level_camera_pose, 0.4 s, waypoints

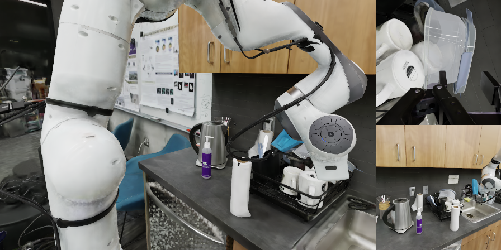R 420 243 650, 47 38 80, 59 -81 4, 45. Camera 517, 0 24 97, 100 0 0
R605561413547538580559419504045

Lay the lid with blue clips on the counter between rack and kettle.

R614561415559532574560421486041
